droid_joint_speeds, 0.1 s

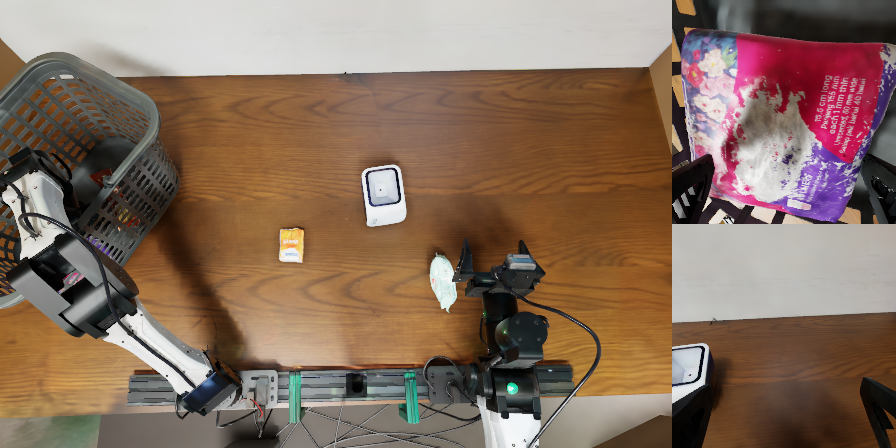R joints -3 1 1 -6 1 1, 242 -261 184, 99 -6 -9, -6 -100 2, 97. L joints 38 126 104 -71 -23 -13, 281 560 96, -28 28 -92, 73 -56 -40, 95. Camera 39 30 944, 32 0 -95, -2 -100 0

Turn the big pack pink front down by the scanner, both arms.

[0.00, 0.00, 0.00, 0.00, 0.00, 0.00, 0.00, 0.00, 0.22, 0.30, -0.23, -0.16, -0.18, 0.00]
